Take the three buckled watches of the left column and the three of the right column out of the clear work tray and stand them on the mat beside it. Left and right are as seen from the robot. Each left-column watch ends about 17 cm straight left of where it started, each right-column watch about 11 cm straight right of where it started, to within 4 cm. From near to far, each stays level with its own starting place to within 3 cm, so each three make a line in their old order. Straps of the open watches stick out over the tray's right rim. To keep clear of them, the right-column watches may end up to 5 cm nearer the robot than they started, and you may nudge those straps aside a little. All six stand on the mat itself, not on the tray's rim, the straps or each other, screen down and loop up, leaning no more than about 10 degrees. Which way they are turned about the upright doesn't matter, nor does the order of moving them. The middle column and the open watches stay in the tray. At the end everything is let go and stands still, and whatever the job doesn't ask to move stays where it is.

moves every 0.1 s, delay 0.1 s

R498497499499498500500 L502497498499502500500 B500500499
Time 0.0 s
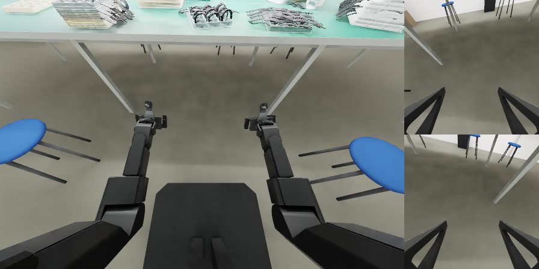C560 R578629352510552585599484498099e582606233 L436627352488552585598517504099e432606234

R494494497498496499500 L504492497499503501500
R491480494498490497492 L509479492498507502492
R488469492498485496492 L514472487496511503492
R488463490498483494489 L517465485497513503488
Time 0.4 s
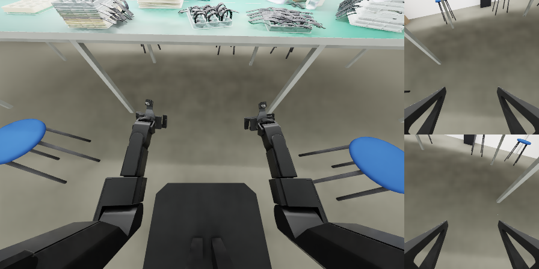C560 R574625350502556583598483509094e585606233 L439624350493557582598517496094e430605234

R485463488497483494494 L519464484497514503493
R483462489497482495490 L520464483497514504490
R483461490497482495493 L519464483496514504494
R486459493498482494489 L520464485496514503489
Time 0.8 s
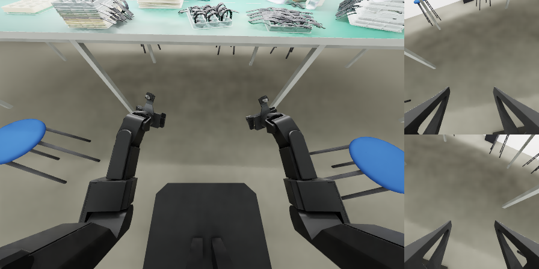C560 R568614344486564576592480534080e596601234 L447612343507564577595519476080e423603234

R484459493498482495493 L519461487498514503493
R485462491498483495490 L520456491499514503490
R484463491498483495494 L519456490499514504493
R484463491497482495490 L520458490499514503489
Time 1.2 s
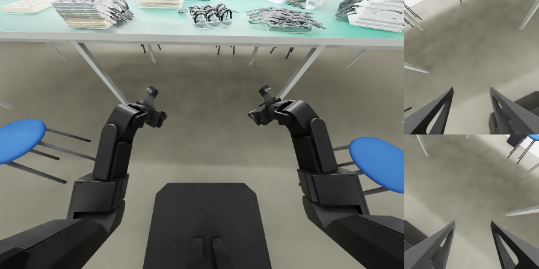C560 R562600340471570566579479557066e605595241 L454600335519572567588518456066e417599238

R485463491497482495493 L519460489498514503493
R486464492497483494489 L519460489498514503490e471474532
R485466490497483494493e531461532 L519460489498514504493e468468535
R484466491497482495490e533455533 L515462487498515507489
